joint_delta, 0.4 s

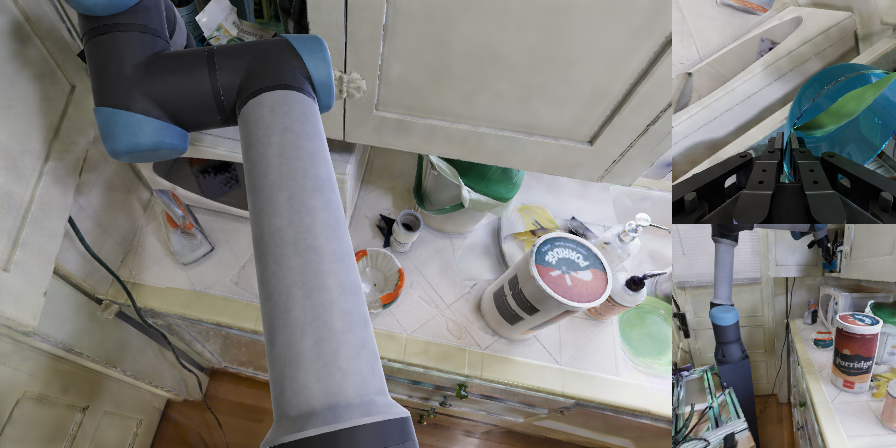R joints -183 -79 79 -119 -92 -126, 687 84 417, 48 -7 -87, 75 55 37, 5. Camera 145 3 883, 46 -13 -88, -26 -97 0

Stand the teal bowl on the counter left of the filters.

R551410512589428628496
